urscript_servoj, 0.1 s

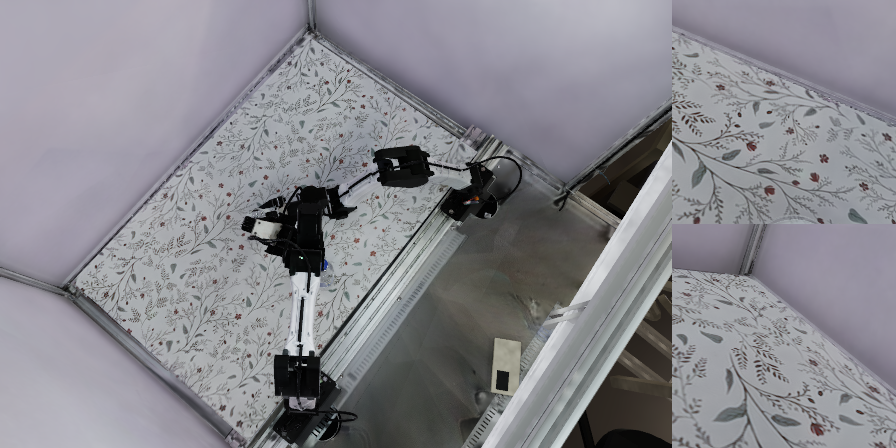R joints 49 139 82 52 -1 -21, 422 89 110, 65 76 -7, 72 -58 37, 52. L joints -55 100 89 -37 -55 -60, 359 123 270, 90 15 -41, 28 -92 27, 26. Camera -31 298 1497, 18 -23 -95, -79 -62 0
servoj([0.8584, 2.4185, 1.4367, 0.9089, -0.0138, -0.3711]) # right
rq_move(121) # right
servoj([-0.9606, 1.7490, 1.5504, -0.6443, -0.9543, -1.0417]) # left
rq_move(186) # left

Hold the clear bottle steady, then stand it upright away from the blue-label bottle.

servoj([0.8572, 2.4101, 1.4423, 0.8996, -0.0172, -0.3686]) # right
rq_move(148) # right
servoj([-0.9623, 1.7355, 1.5694, -0.6373, -0.9939, -1.0476]) # left
rq_move(213) # left
